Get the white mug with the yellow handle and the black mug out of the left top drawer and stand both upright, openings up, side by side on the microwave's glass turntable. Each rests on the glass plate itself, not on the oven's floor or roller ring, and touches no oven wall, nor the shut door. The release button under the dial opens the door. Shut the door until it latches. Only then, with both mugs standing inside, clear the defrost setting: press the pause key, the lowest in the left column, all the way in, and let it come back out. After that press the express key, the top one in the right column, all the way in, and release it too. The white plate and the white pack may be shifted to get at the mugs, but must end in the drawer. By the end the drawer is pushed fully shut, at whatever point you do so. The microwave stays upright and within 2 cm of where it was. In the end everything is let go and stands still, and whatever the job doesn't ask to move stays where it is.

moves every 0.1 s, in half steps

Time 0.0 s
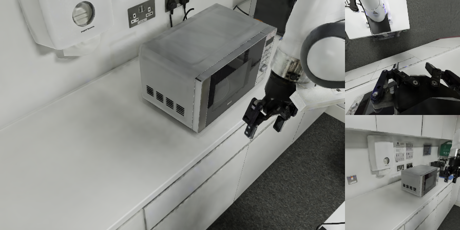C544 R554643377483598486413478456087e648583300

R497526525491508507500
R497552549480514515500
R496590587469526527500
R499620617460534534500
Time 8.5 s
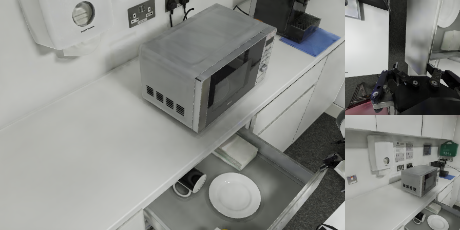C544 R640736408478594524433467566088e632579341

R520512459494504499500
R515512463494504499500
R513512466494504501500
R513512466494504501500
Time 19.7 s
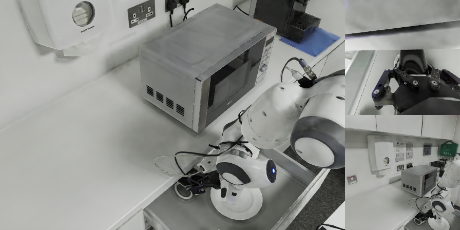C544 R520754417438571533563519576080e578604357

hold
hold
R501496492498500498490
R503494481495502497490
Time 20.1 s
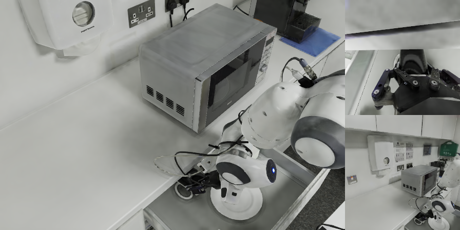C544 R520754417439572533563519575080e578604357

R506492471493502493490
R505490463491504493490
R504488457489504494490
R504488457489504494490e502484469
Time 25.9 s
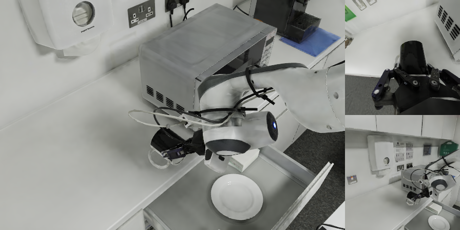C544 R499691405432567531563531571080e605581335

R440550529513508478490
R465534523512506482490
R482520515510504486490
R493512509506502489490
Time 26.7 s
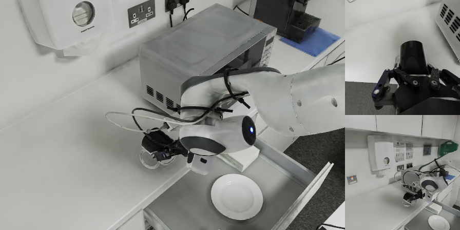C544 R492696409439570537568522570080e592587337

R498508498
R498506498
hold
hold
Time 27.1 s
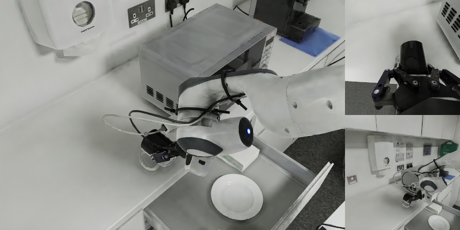C544 R492697409440571537568521570080e591587337

hold
hold
hold
hold
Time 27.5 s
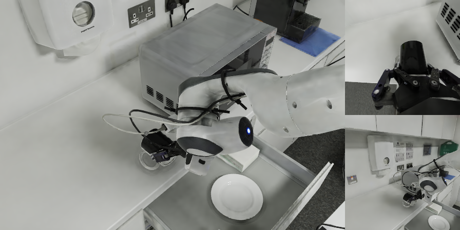C544 R492697409440571538568521570080e591588337

hold
R501498496
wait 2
R502512498
R504526497
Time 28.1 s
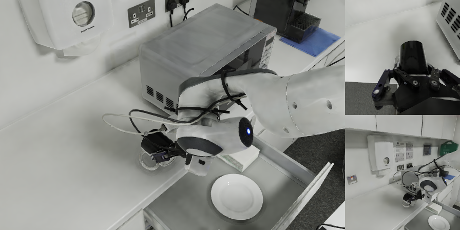C544 R492697409440571538569521570080e591588337

R502532500
R500536498
R498534498
R496532499
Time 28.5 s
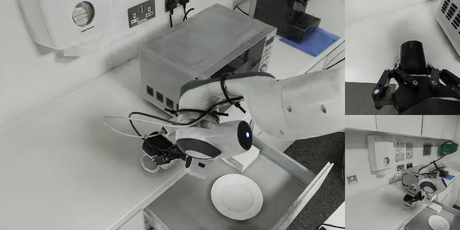C544 R492701409441571538569520569080e589588336

R496528501e482508486
R496526501e484508484
R498520498
R495518495
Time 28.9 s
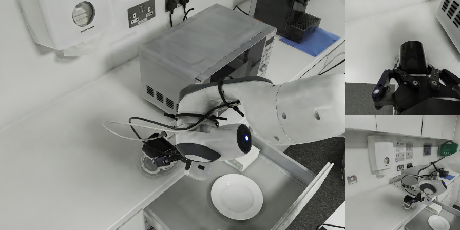C544 R492703409441571539569519570080e587589335

R495514497
R498510498
R498510500
R498510500
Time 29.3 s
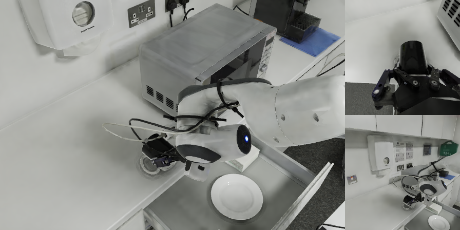C544 R492703409441571539569519570080e587589334

R498510498
R499508496
R499504496
hold
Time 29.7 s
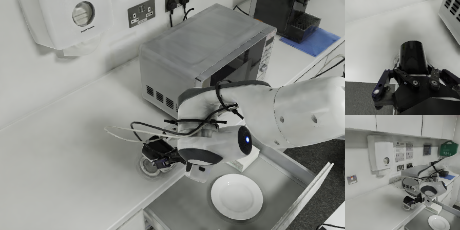C544 R492704409440571537568521570080e587590334

hold
hold
R500498502
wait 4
R500496500500500498514
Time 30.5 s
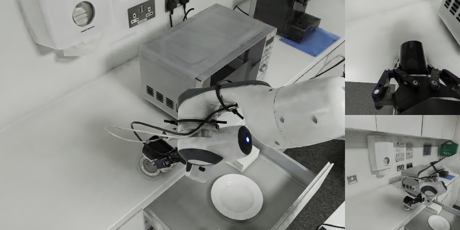C544 R492704409440571537568521570080e587590334

R500496500500500498508
R504490497500500498508
R509486493
R526474482
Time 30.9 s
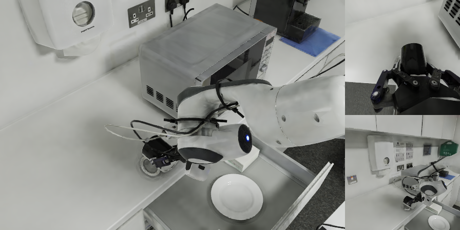C544 R491702409439570538568521570087e588589334

R543462474
R556454466
R565448460499498496500
R579440456497492507500
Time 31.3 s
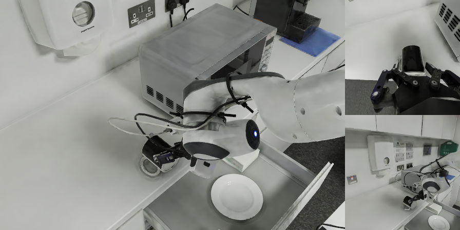C544 R494696407439570538568522570087e593586333

R588434453492486517500
R622422450492488517500
R650406448494490517500
R663410454500498502500
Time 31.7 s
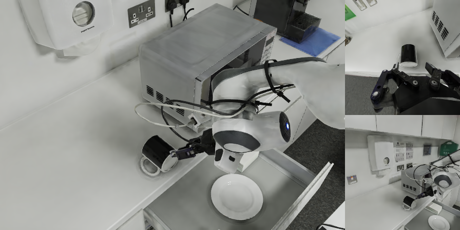C544 R509685403434567534565528571087e615579333

R671418463510502482500
R650444501533488477500
R625470539553472476500
R613500573565462472500
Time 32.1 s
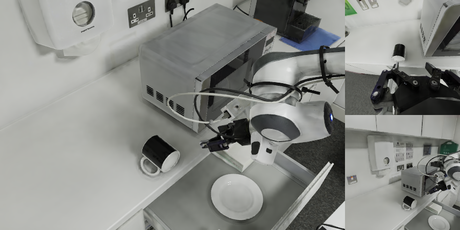C544 R529674405436565541562511578087e635577327

R608516592573456471500
R603520596574456467500
R601516595574456465500
R600512593573458461500
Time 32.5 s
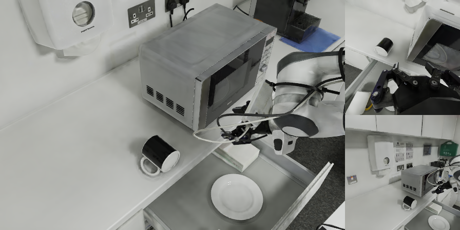C544 R543675421436558550543473586087e636578321

R598508591573460457500
R600506589572462451500
R601506586569464446500
R601508584566464440500
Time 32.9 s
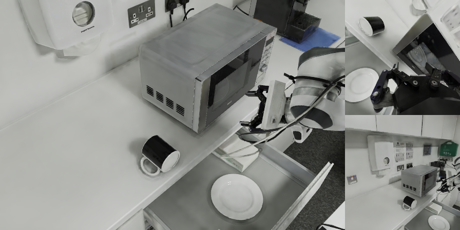C544 R558673436438552559518436575087e635578319

R601512586564464436500e463498509
R602518588559464433500e461498522
R602522592557464431500
R603524596555464431500
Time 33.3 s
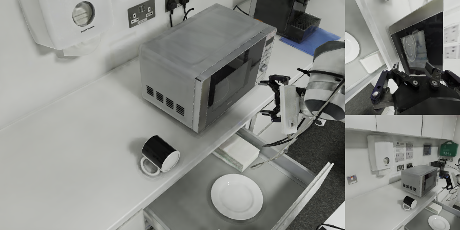C544 R573672448443551565483416551087e632577320

R604522602553462430500
R605524610553460430500
R607526614551456432500
R610530620551454434500
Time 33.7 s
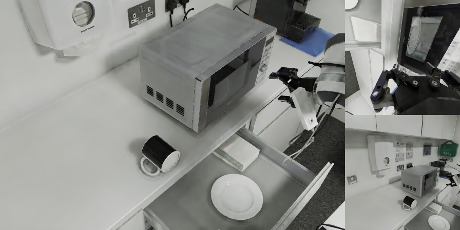C544 R587672461446551567447417520087e630577326

R612536621549452434500
R611540623549452436500
R607542626549450436500
R599546629552448438500
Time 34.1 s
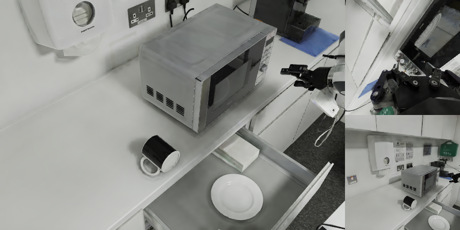C544 R603674476445549567425436485087e629579338

R595550630552446438500
R588556631552446438500
R582562632550446440500
R566566624547448445500
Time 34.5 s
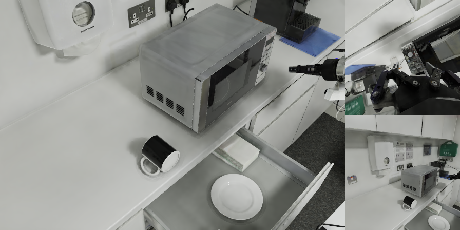C544 R614677491441548565419467451087e629583354

R555568617543450449500
R541566603538458456500
R531562590533462463500
R522550566523474475500
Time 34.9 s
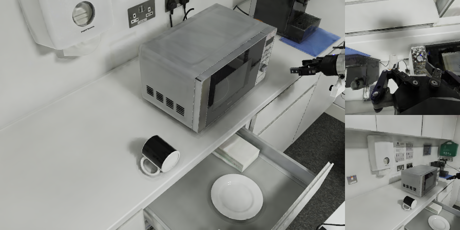C544 R619683504438549561427492432087e629590368

R518538544514484484500
R516528526509492491500
R514520516507494493500
R514516512505496495500
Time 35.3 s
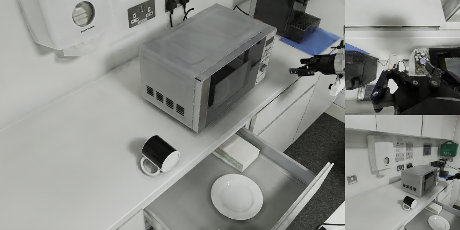C544 R619685507437550560430498428087e629593372

R513516508
R509514507
R503510504
R498504502
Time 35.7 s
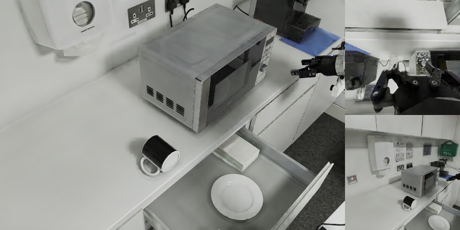C544 R621688508437550560431500428087e629594374

R496498501
R496496501
R496496499
R496496499
R496498499
R498498498
R498496498
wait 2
R477520507
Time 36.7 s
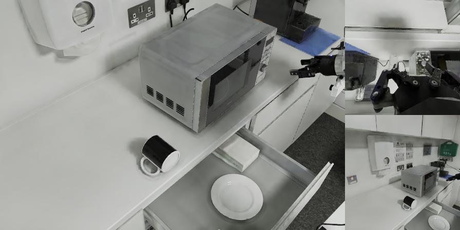C544 R620688508437550560431500427087e629594374

R456544516
R433570528
R423596537
R424598547
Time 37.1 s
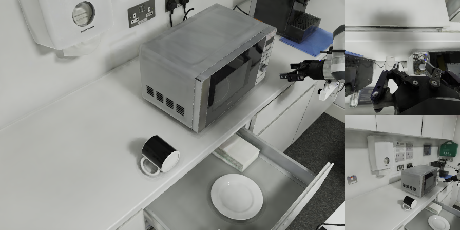C544 R610695510435548559432497427087e627597378

R431590552501504494500
R447564554501504494500
R463538554501504494500
R477520550503504493500
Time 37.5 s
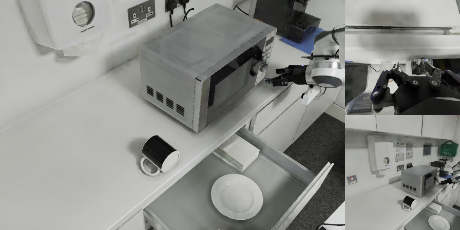C544 R600703515435549558432498426087e623603384

R484510545501504494500
R487510538501506496500
R487512534499506496500
R484514533497506496500
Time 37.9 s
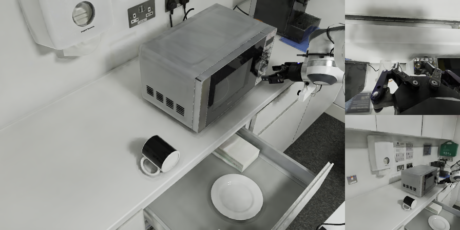C544 R598703518435548559433500426087e622605386

R484516533497506496500
R486514530498506498500
R488514528498506498500
R489514524498506498500
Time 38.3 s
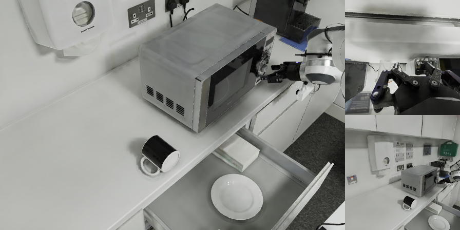C544 R597703520435548559433500426087e622606386

R491512522496506499500
R491512522496506499500
R491510520498506498500
R494508515
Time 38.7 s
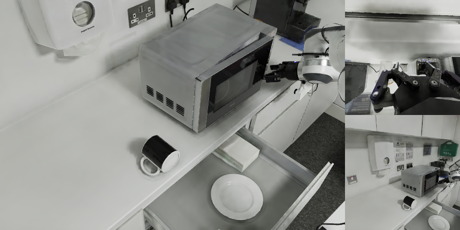C544 R596704522437549560431499427088e621607387

R497506508
R501504504
R501502504
R501504504
R501504504
R501504504
R501504504
R501504504
R501504504
R501502504
R501502504
R520496485
R540490468
R559478449501498496500
R579466432501494492500
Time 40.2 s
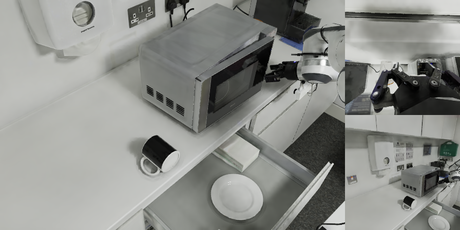C544 R598704521438550560431500428087e621607387

R589434418505478477500
R580402410509460462500
R557370407512446454500
R543356403511442450500
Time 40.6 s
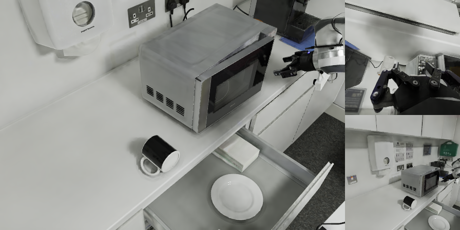C544 R608694518440558555441514421087e623601382

R528356401508440446500
R520360400506440443500
R508366404506442441500
R503370411505442439500
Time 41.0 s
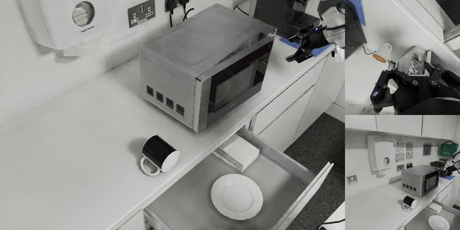C544 R609668511447573543477537410087e624591370

R494378416503442435500
R488388419500444433500
R483404422500448429500
R479418424498450428500
